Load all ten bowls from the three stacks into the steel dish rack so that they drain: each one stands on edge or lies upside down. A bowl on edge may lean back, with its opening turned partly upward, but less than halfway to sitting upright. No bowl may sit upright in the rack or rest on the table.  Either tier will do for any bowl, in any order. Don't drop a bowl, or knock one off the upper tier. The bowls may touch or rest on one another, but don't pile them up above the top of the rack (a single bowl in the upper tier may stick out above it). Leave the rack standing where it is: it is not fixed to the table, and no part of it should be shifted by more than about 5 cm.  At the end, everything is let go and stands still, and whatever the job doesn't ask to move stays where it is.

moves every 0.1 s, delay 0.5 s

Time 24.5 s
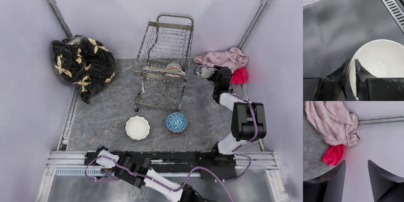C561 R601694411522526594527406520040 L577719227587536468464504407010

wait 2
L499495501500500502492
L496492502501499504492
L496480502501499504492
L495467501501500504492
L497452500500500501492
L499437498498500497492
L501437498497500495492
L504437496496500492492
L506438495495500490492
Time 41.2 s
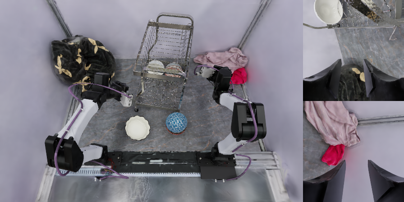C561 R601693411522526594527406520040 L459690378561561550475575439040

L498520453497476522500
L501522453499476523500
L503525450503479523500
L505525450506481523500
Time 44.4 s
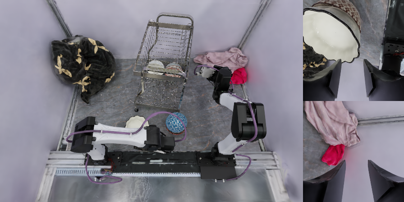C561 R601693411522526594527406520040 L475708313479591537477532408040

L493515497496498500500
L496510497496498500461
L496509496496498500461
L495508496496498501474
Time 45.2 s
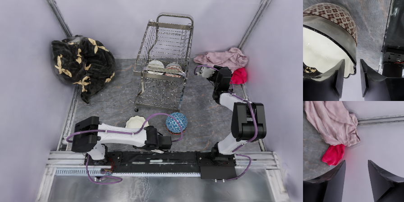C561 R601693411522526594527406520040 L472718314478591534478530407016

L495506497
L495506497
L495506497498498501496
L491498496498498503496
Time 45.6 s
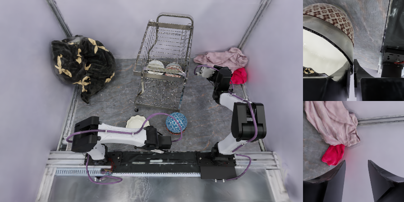C561 R601693411522526594527406520040 L472718314478591534478529407005

L487490496497498506496
L493483496498498503496
L499475496498498501496
L501476496
L503478499
L500483501
L497485502
L498485502
L499486503
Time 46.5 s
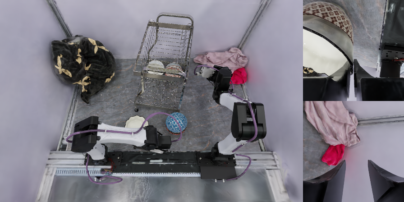C561 R601693411522526594527406520040 L471717313476592531478526406005

L500487503
L500490503
L499493502
L499496502
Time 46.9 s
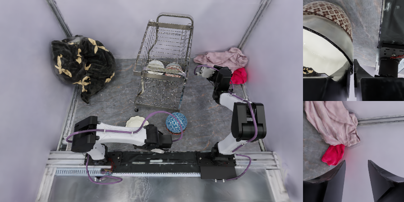C561 R601693411522526594527406520040 L471716312476593529479525405005

L500498502
L501499503
L501500502
L501501501
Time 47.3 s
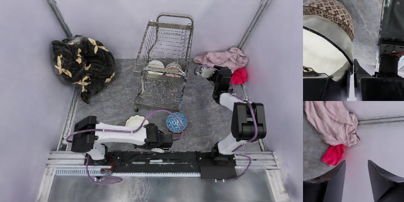C561 R601693411522526594527406520040 L471713312476592529479525405005

hold
hold
hold
hold
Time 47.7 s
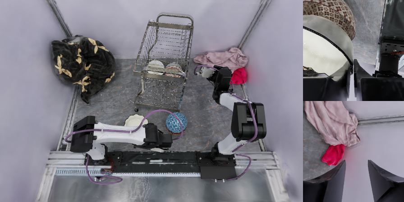C561 R601693411522526594527406520040 L471712313476592531480526406005

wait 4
L509500502503495490496
L517499504506490481496
L525495506510485470496
L530493508512481463496
L532490510512477458496
L535487511512475454496
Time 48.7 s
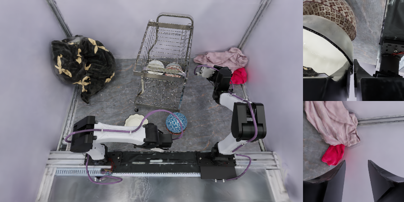C561 R601693411522526594527406520040 L471712313476592532480527406005

L538483512512473450496
L541480513511473448496
L541476514510472446496
L542473514509472444496
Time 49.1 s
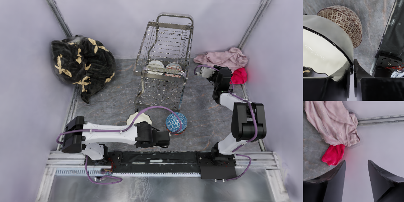C561 R601693411522526594527406520040 L477709314498593537501537407005

L542470513508472443496
L541467514507472442496
L539463514505472440496
L537461514503472439496
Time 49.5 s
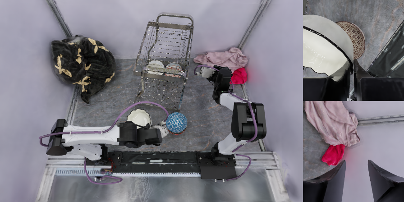C561 R601693411522526594527406520040 L483704317525583549541537417005

L533458514501472438496
L531455513500473437496
L528455512498473437496
L525455511497474437496
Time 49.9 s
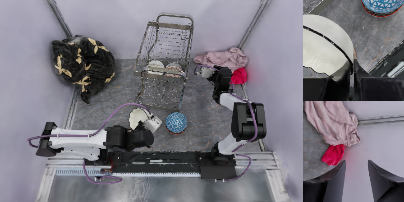C561 R601693411522526594527406520040 L489699320545563564573516433005

L521455512495475436496
L517455512494476436496
L513458514493477436496
L510460514492478436496
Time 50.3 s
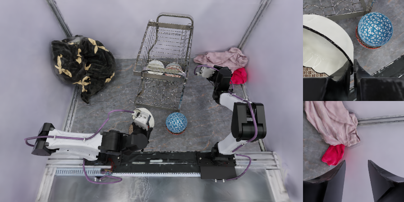C561 R601693411522526594527406520040 L494693323551538577586478454005

L506461517492480436496
L503462520492481437496
L501464525493483438496
L499466530495483440496
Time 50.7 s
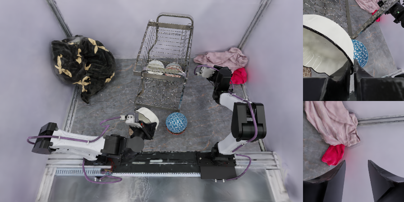C561 R601693411522526594527406520040 L498685326544515589573436475005

L501470533497485444496
L505472534499487447496
L512471535502490451496
L518467536504492453496
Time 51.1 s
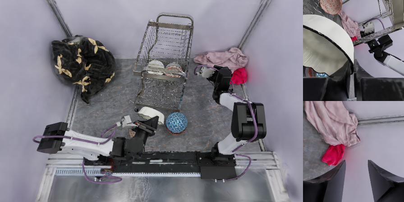C561 R601693411522526594527406520040 L500679330530503595543410490005

L523469536507495457496
L523473536508497462496
L524478536509500467496
L525480537510501470496
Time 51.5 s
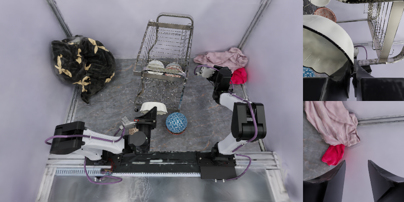C561 R601693411522526594527406520040 L497677342503499600501400499005

L528481539512504471496
L533484542513507473496
L537486546514510477496
L541486550515513480496
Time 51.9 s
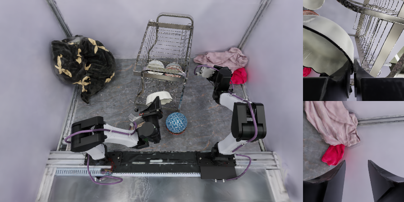C561 R601693411522526594527406520040 L501674353489498599475403496005

L543484547515516485496
L544484542514519489496
L545484535513523495496
L546482532512526498496
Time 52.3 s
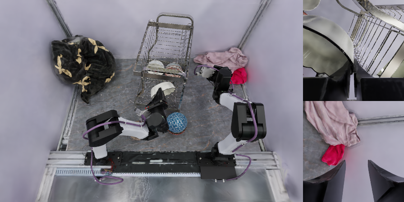C561 R601693411522526594527406520040 L505675367477498597458410488005

L546482529512528502496
L544482526511528505496
L540482521510528508496
L538481516509528511496
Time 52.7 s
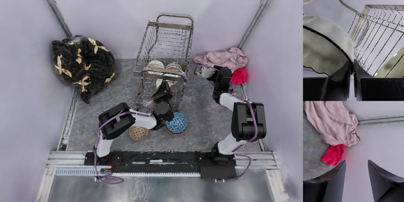C561 R601693411522526594527406520040 L511677382477494597451414483005

L532479510509526512496
L527476507509525512496
L522472503509523510496
L517467500510522509496
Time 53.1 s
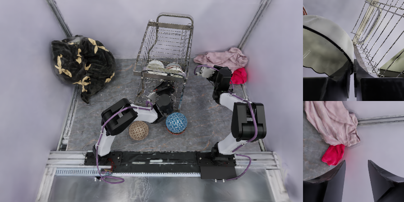C561 R601693411522526594527406520040 L518678392491491599456411488005

L509460497511519506496
L503453495512517503496
L502451493513514498496
L504454492513511494496
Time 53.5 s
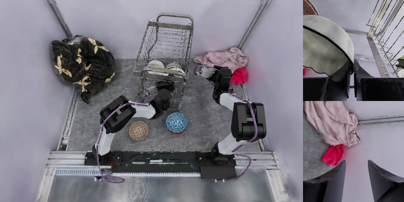C561 R601693411522526594527406520040 L523684398508495600472404497005

L507458490512510492496
L508460490512510492496
L507460490512510491496
L507459490512509491496
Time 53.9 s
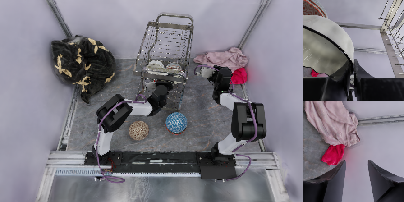C561 R601693411522526594527406520040 L523686400518500598487401502005

L506459490512508490496
L503458492512507490496
L502461494511505489496
L500469496509503490496
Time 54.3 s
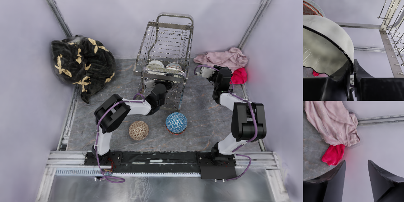C561 R601693411522526594527406520040 L523685401520500598489401502005

L499478498507501492496
L498487500504500494496
L498492501503499496496
L498496501502499497496
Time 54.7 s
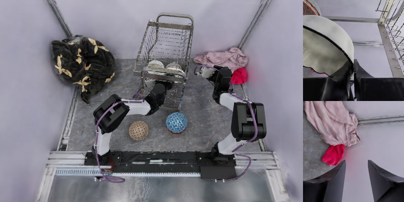C561 R601693411522526594527406520040 L525681399526497597489401500005

hold
L500502501
L501505501
L501507501
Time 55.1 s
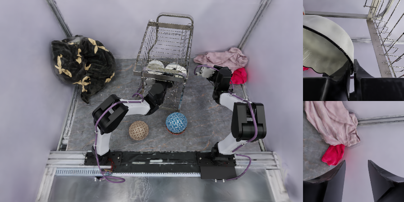C561 R601693411522526594527406520040 L525675398528490596482402494005

L501507501
L501506501
L501506501
L501506501
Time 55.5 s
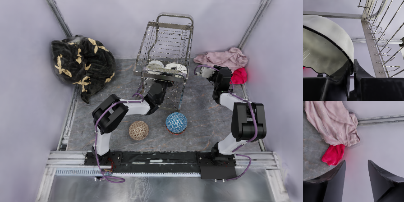C561 R601693411522526594527406520040 L525673398527486595479402492005

L501506501
L501506501
L502506501
L502506501
L500511503
L499515506498500499496
L497521509
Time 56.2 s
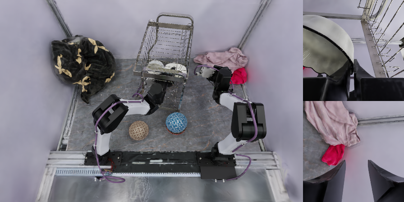C561 R601693411522526594527406520040 L524673398526486595479402492005

L495524511498500498496
L494522512
L495518511501501496496
L498516510503501496496
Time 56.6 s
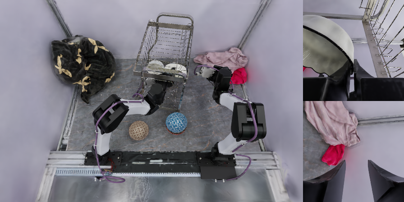C561 R601693411522526594527406520040 L525675398526487596480402493005

L501516510504502496496
L502512509505502495496
L502506509506502495496
L502498507508502494496
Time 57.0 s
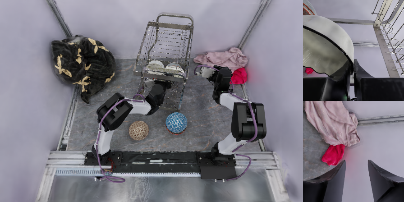C561 R601694411522526594527406520040 L523684402525492597483402496005

L502492505509502493496
L502500503505502495496
L501509501502501497496
L502512499496501500496
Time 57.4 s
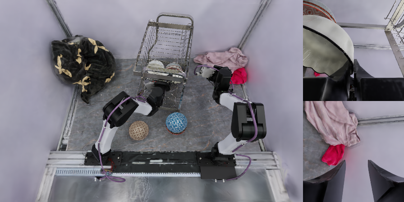C561 R601694411522526594527406520040 L523694405524494597484401497005

L502516497492501503496
L502516498488502504496
L502517498485502505496
L502517500483502506496
